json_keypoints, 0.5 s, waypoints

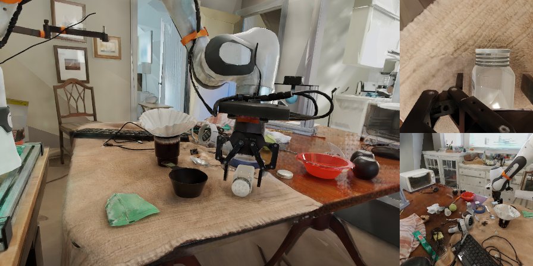R 526 -259 21, -17 -17 -97, -71 70 0, 73. Camera 199 -655 243, 46 86 -22, 89 -45 6
{"arm": {"points": [546.7, -238.1, 137.1, 559.6, -291.7, 20.8, 493.3, -226.0, 20.6]}}

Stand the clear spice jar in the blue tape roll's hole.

{"arm": {"points": [520.1, -268.3, 147.6, 560.4, -293.8, 27.9, 493.8, -228.0, 28.1]}}
